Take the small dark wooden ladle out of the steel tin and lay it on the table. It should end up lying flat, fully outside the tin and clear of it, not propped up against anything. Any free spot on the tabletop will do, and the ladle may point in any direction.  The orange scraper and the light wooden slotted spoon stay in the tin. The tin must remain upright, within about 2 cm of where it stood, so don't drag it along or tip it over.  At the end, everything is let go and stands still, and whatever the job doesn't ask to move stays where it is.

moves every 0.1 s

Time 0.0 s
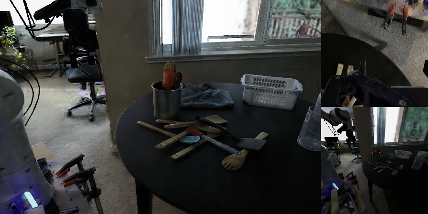C526 R436552422509594467419526552088e378465339

R511500507502498501500
R521500513503496502500
R538500523506493504500
R552499530508491506500
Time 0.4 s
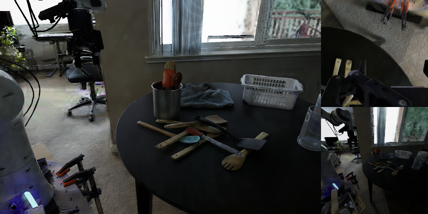C526 R441552426508595471417522550088e380464341

R564498538510488508500
R571498542512485509500
R575499545513483510500
R575499546514482510500
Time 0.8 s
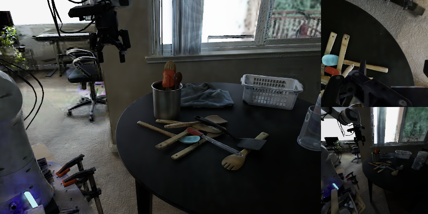C526 R457552435504599484410511542088e388461347

R573500547515482511500
R570501549516481512500
R569503549516481512500
R569504549517481512500
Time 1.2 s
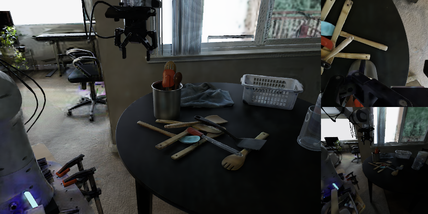C526 R479553447494600501403494524088e404459360

R570507549517481512500
R571509549517480511500
R573511550517480511500
R573513550517480511500
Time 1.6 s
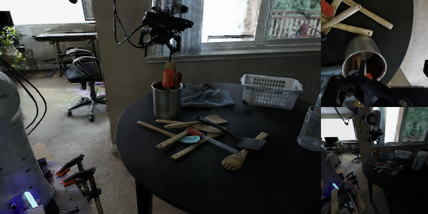C526 R498556459483597517402482504088e420463373

R572516550517480512500
R573517549517480512500
R571520548516481511500
R570521547515482510500
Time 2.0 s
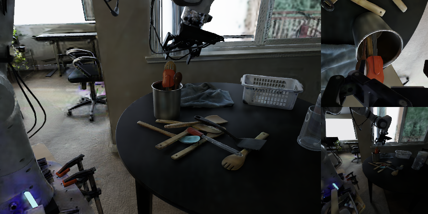C526 R517561471469591527405473484088e440474386

R561520543513485509500
R554518540511487508500
R544514533509490506500
R537510528508491504500
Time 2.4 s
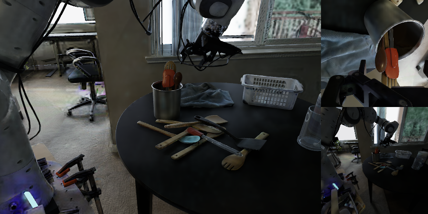C526 R531568479460586531409468472088e457492394

R526505520506494503500
R517500513505495502500
R510496508504497501500
R506494505504498501500
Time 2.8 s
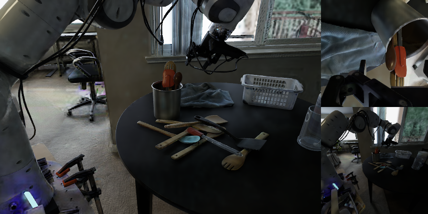C526 R536570483458585532411468468088e464503396

R503493504503498501500
R501493502503498502500
R501496501
R502499501
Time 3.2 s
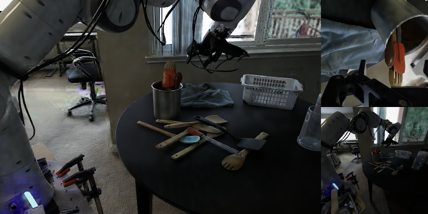C526 R536568483457584533411468466088e465505396

hold
hold
hold
hold
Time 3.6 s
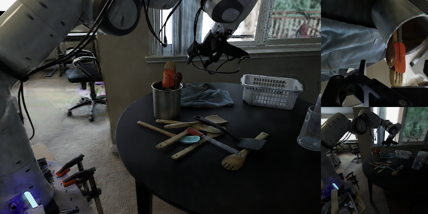C526 R536569484456583534412468466088e466506396

hold
hold
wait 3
R492508506503500505460
R486517513507500511460
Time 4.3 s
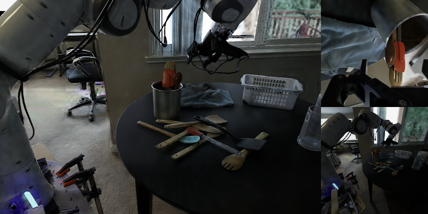C526 R535569485455582535412467465080e466507396

R482524518511499516464
R482529519513499518474
R485528518515499519484
R486524519515499519493
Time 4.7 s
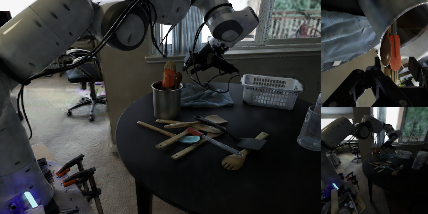C526 R529576489442570542419457460048e469513396

R485521520515500518500
R484520521515500517500e513550501
R483518520511500512500
R483516518507499508500
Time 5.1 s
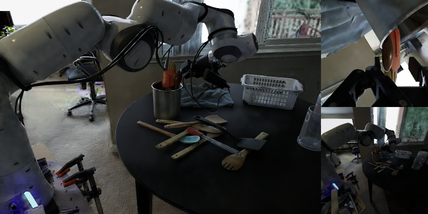C526 R524582495431552551427449453049e473525396

R484512516504499504500
R486508514
R491506510
R495505507
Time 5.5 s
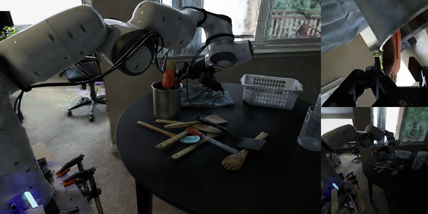C526 R519584499428547551430448450049e473527397

R498505505
R500505504
R500505504
R500505504
R499505503
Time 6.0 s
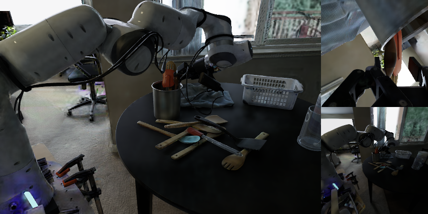C526 R519585499429547552430448450049e473527397

R499503502
hold
hold
R500497499
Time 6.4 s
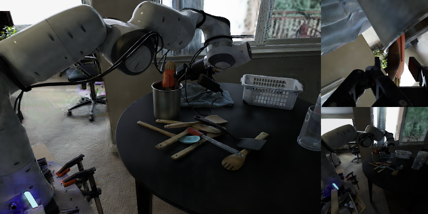C526 R519586500429547552430449451049e472527397

R500497499
R500498499
hold
hold
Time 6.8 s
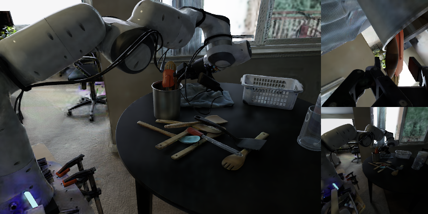C526 R519585500429548552430449451049e472526397

R500502499
R501502499
hold
hold
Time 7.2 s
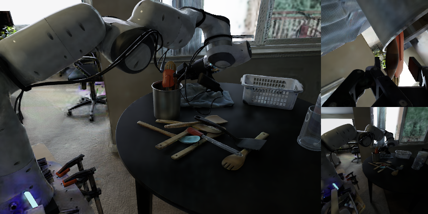C526 R519586500429548552430449451049e472526397

hold
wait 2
R500500500500500500460
R500500500500500500460
R500500500500500500460
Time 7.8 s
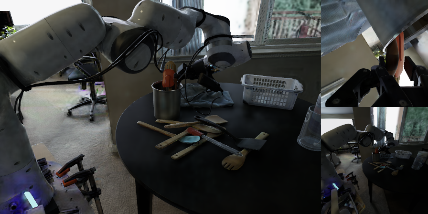C526 R519586500429548552430449451031e472526397

R500500500500500500465
R500500500500500500474
R500500500500500500484
R500501499500500500492
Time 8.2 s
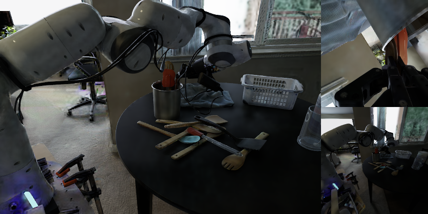C526 R519585500429548552430449451008e472526397

R500502499500500500493
R500502499500500500493
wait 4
R498489496
R497477493
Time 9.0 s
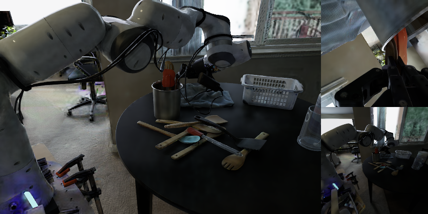C526 R519585500429548552430448451007e472524397

R496457490
R495439489
R495424489
R493416489
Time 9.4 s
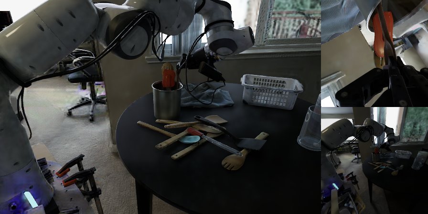C526 R519571498430549553428451450006e471516395

R493413490
R492413491498500503495
R493415493498500504495
R494415494498500504495
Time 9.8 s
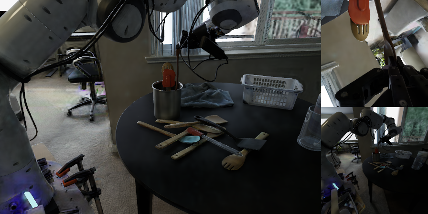C526 R518547496431550552428451451006e468507392

R496438497499500504495
R497462498500500503495
R498481499500500504495
R497490499500500504495
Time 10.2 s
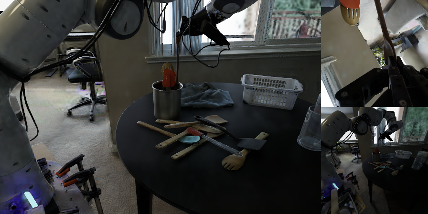C526 R518537495431550552427451451006e468505392

R497491499500500504495
R497491499500500504495
R498492499500500504495
R500494500
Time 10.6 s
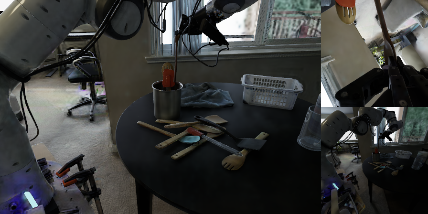C526 R517535495430548552429449451006e468505392

R501497501
R501500502
R501501502
hold
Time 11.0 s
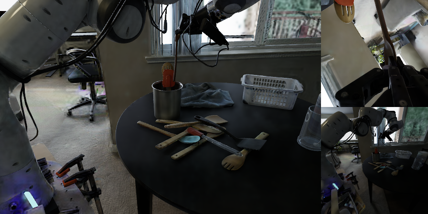C526 R517534495429547552430448451006e468507392

hold
hold
hold
hold
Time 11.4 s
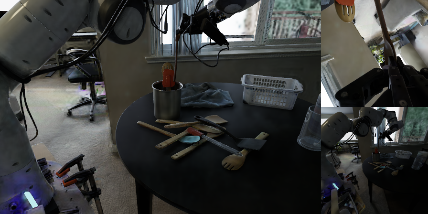C526 R517534495429547552430449451006e468506392

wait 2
R490502490497501497495
R481504478494501494495
R469511462490502489495
R460517447486504484495
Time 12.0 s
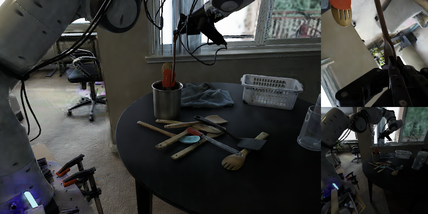C526 R515534493431551551428449454005e464498390

R453528436482504479495
R444544427478505479495
R438568423476505480495
R436585422474505481495
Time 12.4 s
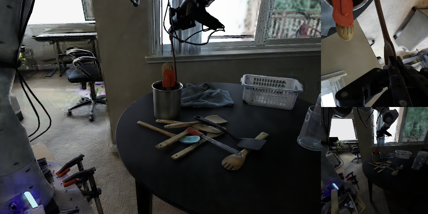C526 R508533483447571546415460465005e447477383

R436594422474505481495
R438594424474505481495
R443588428475505480495
R454574435477505478495
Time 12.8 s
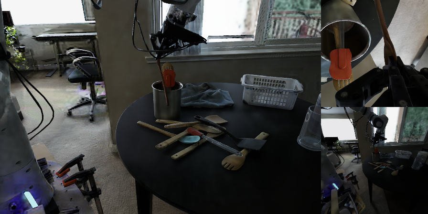C526 R494558468461588527408467478005e430466378

R463562442479505476495
R468555448480504475495
R471556452481504475495
R472558454481503475495
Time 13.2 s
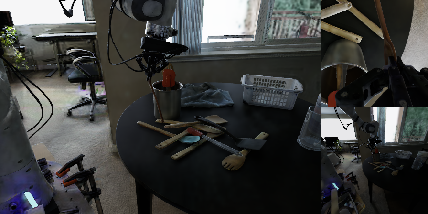C526 R486576457481598509402482489005e420463375

R474562457481503476495
R476565459481503476495
R479569463483502477495
R482574469484502479495
